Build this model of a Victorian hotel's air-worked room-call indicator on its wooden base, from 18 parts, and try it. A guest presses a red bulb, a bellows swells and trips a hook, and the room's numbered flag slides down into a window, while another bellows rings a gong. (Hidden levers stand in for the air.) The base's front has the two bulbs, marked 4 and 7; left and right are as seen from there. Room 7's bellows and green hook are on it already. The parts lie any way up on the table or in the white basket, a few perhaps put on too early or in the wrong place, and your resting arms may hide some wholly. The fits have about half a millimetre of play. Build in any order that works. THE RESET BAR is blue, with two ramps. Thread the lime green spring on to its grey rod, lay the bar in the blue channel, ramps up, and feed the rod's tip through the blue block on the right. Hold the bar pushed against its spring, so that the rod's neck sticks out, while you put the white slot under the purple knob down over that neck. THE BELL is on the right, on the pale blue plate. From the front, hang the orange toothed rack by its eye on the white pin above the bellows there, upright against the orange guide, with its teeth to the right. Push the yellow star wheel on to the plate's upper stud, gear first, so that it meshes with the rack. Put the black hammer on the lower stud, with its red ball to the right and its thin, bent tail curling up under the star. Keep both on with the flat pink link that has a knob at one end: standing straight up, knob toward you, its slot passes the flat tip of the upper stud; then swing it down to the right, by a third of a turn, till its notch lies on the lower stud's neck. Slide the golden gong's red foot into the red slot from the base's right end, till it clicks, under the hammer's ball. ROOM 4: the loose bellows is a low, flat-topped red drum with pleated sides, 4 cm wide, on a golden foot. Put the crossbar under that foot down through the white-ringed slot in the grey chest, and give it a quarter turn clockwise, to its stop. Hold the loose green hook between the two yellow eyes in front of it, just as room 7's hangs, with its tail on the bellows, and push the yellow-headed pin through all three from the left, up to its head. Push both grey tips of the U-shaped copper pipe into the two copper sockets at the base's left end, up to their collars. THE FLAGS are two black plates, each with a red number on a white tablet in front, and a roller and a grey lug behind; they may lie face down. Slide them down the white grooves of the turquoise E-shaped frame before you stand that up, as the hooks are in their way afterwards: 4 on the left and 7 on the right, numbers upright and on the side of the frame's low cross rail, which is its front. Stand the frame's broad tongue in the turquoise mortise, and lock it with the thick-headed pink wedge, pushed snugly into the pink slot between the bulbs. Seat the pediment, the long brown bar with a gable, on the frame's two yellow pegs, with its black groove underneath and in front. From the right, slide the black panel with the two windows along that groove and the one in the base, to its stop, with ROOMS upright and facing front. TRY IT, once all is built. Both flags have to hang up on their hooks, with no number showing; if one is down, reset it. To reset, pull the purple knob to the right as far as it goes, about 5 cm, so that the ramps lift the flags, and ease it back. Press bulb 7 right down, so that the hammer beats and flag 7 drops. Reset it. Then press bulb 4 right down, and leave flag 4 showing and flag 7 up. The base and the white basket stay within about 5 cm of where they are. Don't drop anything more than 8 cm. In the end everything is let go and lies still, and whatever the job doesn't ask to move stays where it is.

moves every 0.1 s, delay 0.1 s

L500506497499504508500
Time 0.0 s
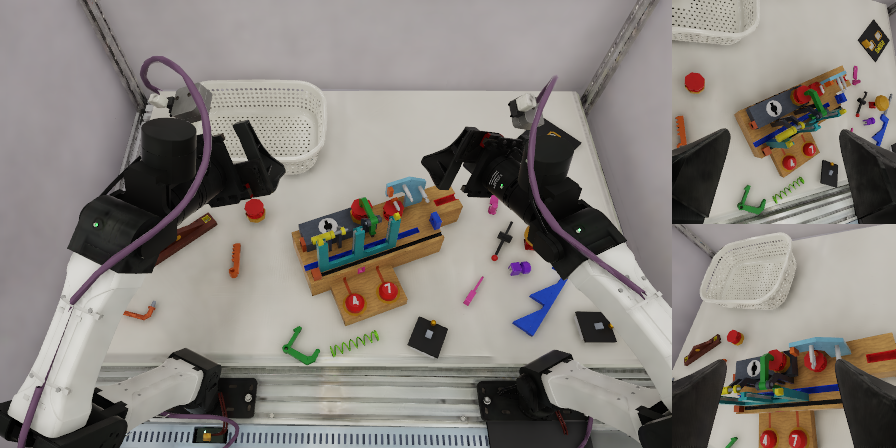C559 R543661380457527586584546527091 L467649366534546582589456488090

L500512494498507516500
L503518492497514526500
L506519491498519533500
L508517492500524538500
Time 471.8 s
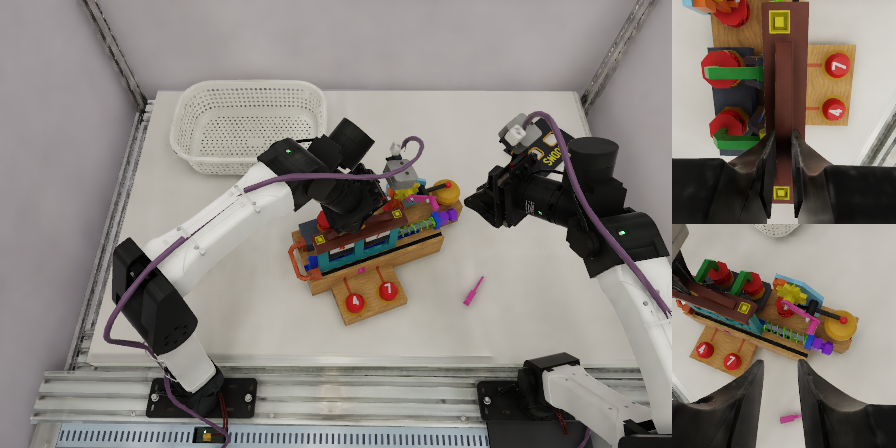C559 R552667367437543565574507567029 L509690365551584521535502406012

L500512501498500503490
L499512501498500503490
L499512501498500503490
L500500500500500500490
hold
L500499500
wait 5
R505504509501500498500 L500500500500500500530
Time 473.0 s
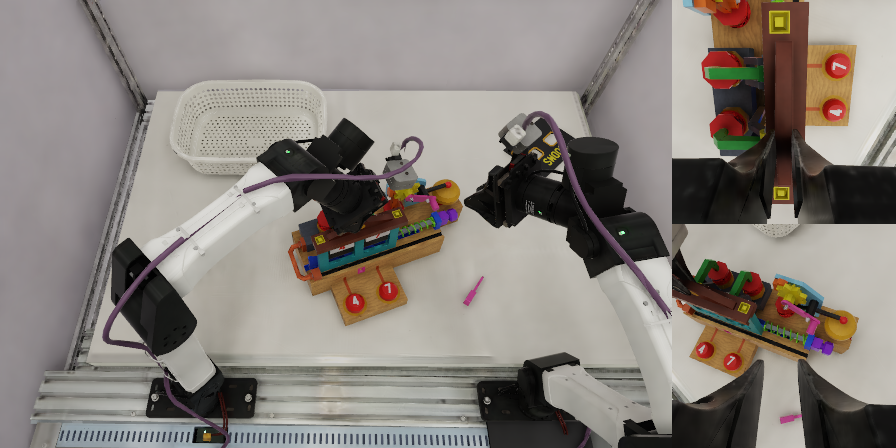C559 R552667367437543565574507567029 L509689365551584521535502406012

R510509518502499496500 L500500500500500500530
R518519533501498493500 L500500499500500500527
R525525545500499491500 L500497500
R532531554499498490500 L498494498499499500500
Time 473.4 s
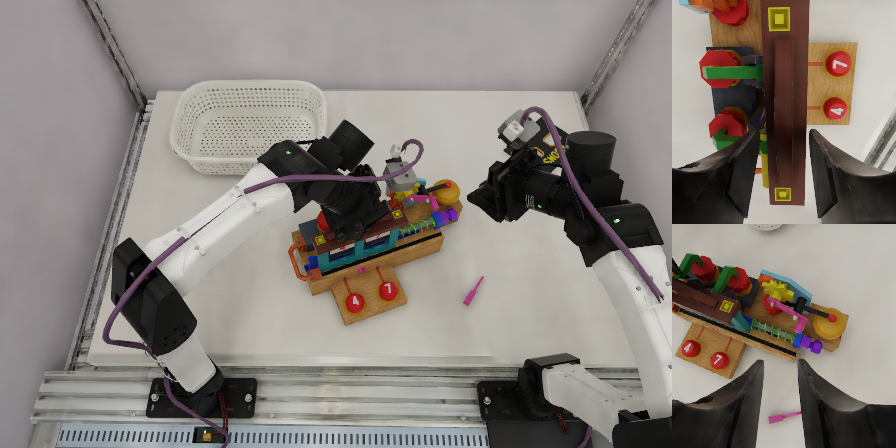C559 R557674375440548564575505566029 L508690364550584520534502406041

R536530558499498490500 L495491496
R541529560500497491505 L491486494
R543528560499497491505 L487482492498499501500
R544528558499496492506 L485473492
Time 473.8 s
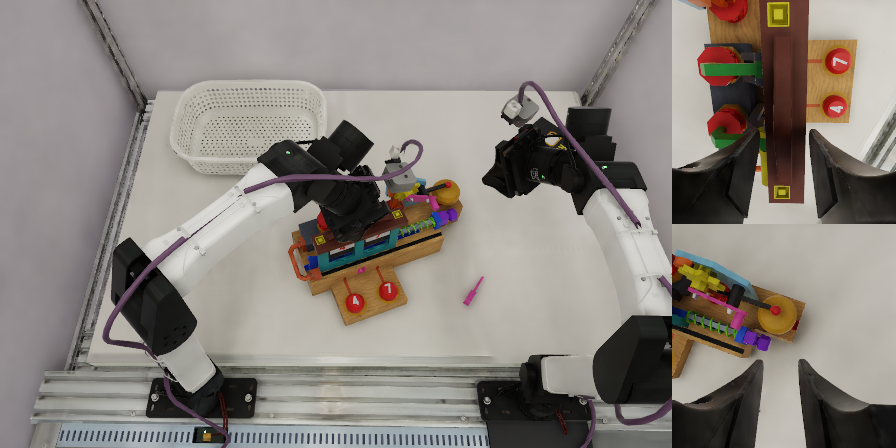C559 R571686394447558562577502564034 L507691364549585519534501406041

R544528556498495493500 L484464492501500498500
R546530551496495495505 L487466493
R547531547494495496500 L490472492502500497500
R548534543492495497500 L493477492501500497500
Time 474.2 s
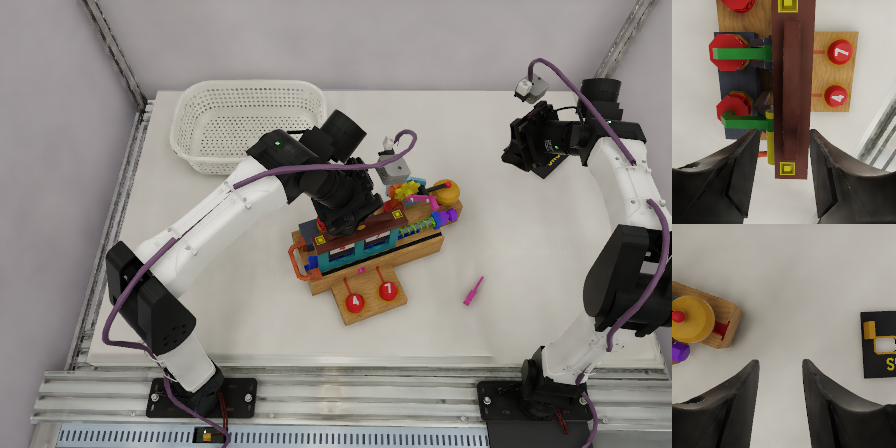C559 R587696414452564560576497565039 L504685364548585520535502407041

R548536539491495498500 L495481492501501497500
R548540537492496498500 L496482493501501497500
R547544535492496499500 L497482494501501497500
R535548531494497500500 L498482494501500496500
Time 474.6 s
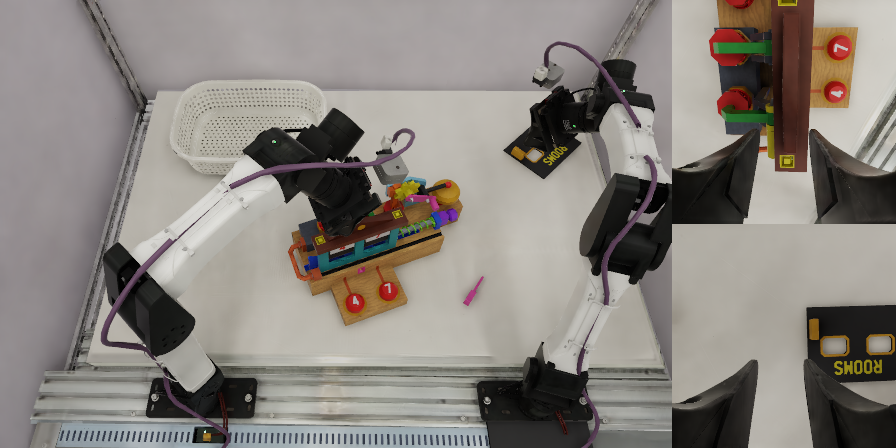C559 R605708432455569557575495565039 L503685364548586520535502406041

R523550528496498501500 L498482494501500496500
R502547512495498503500 L498485494501500497500
R488538504495497504500 L499489495
R487519501497497503500 L500495497
